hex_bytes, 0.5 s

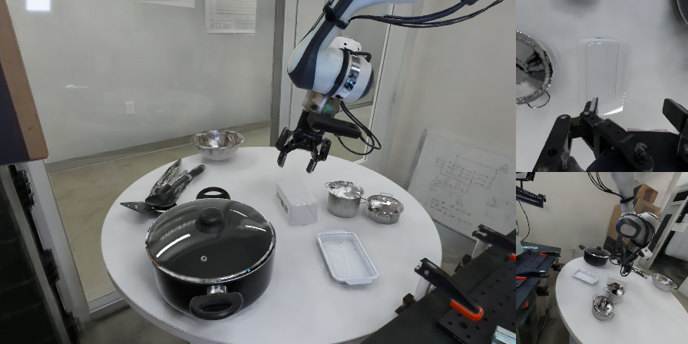R 107 377 780, -30 95 -8, -92 -31 -26, 81. Camera 504, 1 44 90, 100 -2 0

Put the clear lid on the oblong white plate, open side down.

80E7F98867FF8177F2000
